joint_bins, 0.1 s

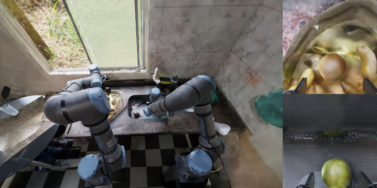R joints -56 -126 -114 -22 84 33, 574 -122 38, 17 -1 -99, 0 -100 1, 74. L joints -73 -109 -99 -62 90 31, 597 350 236, 0 0 -100, -26 -97 0, 88. Camera -100 15 1060, 64 -2 -77, -3 -100 -1

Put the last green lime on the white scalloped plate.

128 126 128 129 128 128 213 128 128 128 128 128 128 255
